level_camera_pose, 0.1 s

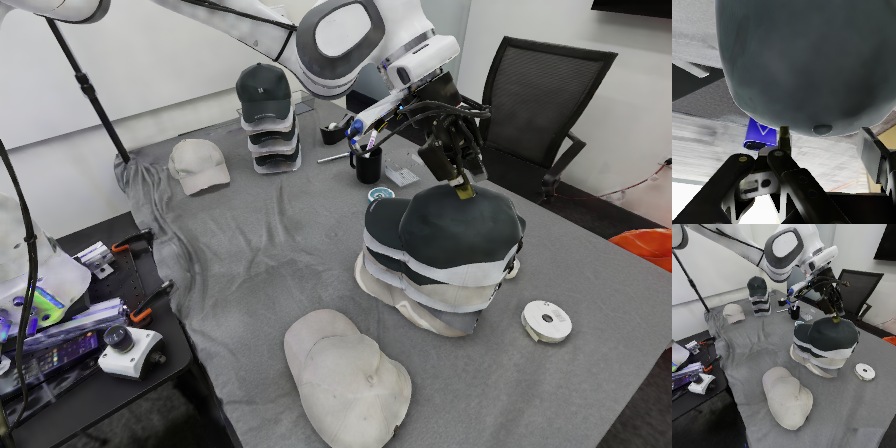R 191 304 417, 47 79 -39, 61 3 79, 54. Camera 617, -4 67 74, 100 6 0
R548576354547579461561503579054

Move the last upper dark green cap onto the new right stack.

R545565356546579461561503579069
